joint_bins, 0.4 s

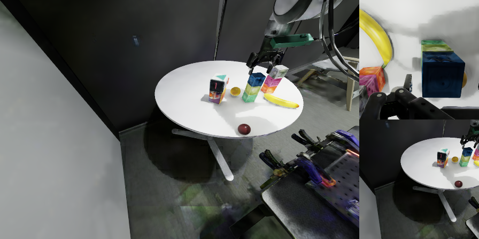R joints -7 17 -2 -120 2 138 15, 575 -92 166, 0 0 -100, 41 91 0, 88. Camera 222 510 455, 65 -25 -71, -43 -90 -8

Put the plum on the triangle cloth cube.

136 109 134 100 125 138 139 255
